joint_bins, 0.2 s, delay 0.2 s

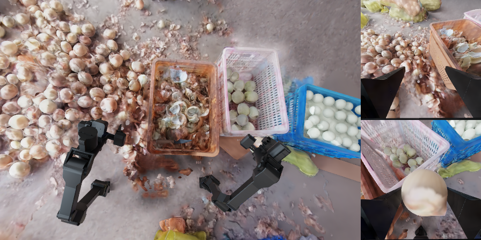R joints -41 77 110 -86 0 0, 211 -485 368, 45 -38 -81, -65 -76 0, 76. L joints -18 75 99 -64 0 0, 317 202 380, 73 -24 -64, -30 -95 1, 86. Camera 171 6 1181, 20 -14 -97, -2 -99 14

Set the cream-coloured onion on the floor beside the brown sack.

117 124 125 127 130 129 104 128 128 128 128 128 128 254
